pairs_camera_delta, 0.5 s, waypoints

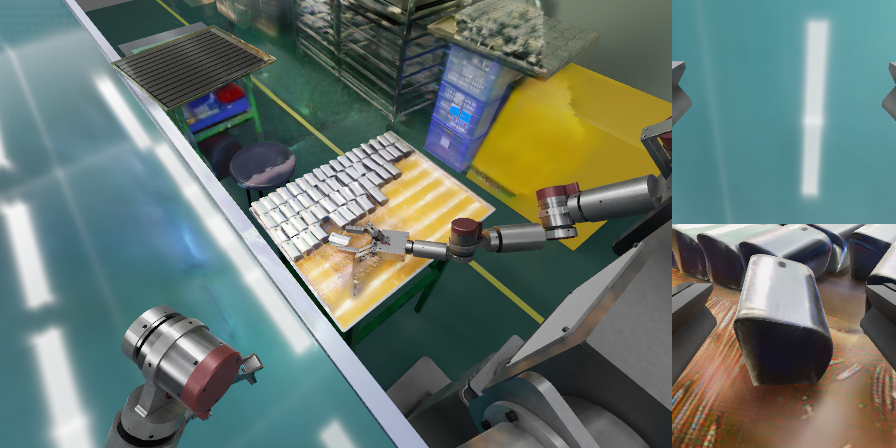R 23 47 1009, -92 -10 38, 32 -76 56, 67. L -206 337 630, -1 62 79, 79 -48 39, 83. Camera 865, 0 -59 -80

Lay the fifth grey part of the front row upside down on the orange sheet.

R: position x=-4 y=+1 z=+3 rotation rx=+0.0 ry=-1.1 rz=+0.4 grip=-1
